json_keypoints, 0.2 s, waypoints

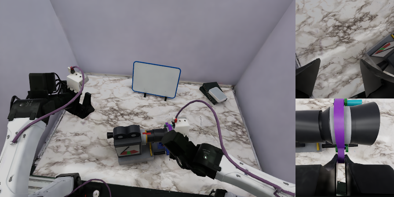R 191 -100 166, 70 16 -70, 21 -98 -1, 13. L 288 290 286, 73 -33 -60, -42 -91 -1, 81. Camera -77 5 810, 63 4 -78, 9 -100 3
{"right": {"points": [107.8, -118.8, 250.2, 187.8, -83.7, 166.3, 194.8, -115.6, 165.9]}, "left": {"points": [200.4, 329.6, 357.5, 267.1, 244.0, 285.4, 309.5, 336.1, 286.5]}}

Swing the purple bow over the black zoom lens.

{"right": {"points": [107.5, -119.5, 247.3, 187.4, -92.7, 161.3, 191.7, -112.2, 161.5]}, "left": {"points": [200.4, 329.7, 357.2, 267.1, 244.1, 285.2, 309.4, 336.0, 286.3]}}
